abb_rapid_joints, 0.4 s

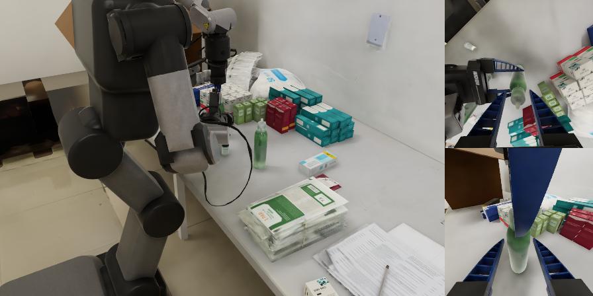R joints -10 -22 52 -94 171 -1 93, 333 116 93, 57 79 -22, 81 -59 1, 63. L joints -92 57 -90 -111 -91 -68 46, 334 116 160, 0 -1 -100, 49 87 -1, 49. Camera -270 -960 708, 42 74 -53, 87 -50 0
T_ROB_R: MoveAbsJ [-9.7,-22.1,52.0,-94.2,170.5,-1.3,92.8], vmax, fine, tool0;
T_ROB_R: g_MoveTo 63.1;
T_ROB_L: MoveAbsJ [-91.8,57.2,-90.1,-110.8,-91.0,-67.8,45.6], vmax, fine, tool0;
T_ROB_L: g_MoveTo 49.2;

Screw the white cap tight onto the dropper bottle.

T_ROB_R: MoveAbsJ [-7.8,-24.1,51.9,-97.2,170.7,-0.9,92.7], vmax, fine, tool0;
T_ROB_R: g_MoveTo 63.6;
T_ROB_L: MoveAbsJ [-93.1,58.3,-89.2,-111.6,-89.4,-69.1,45.9], vmax, fine, tool0;
T_ROB_L: g_MoveTo 49.8;
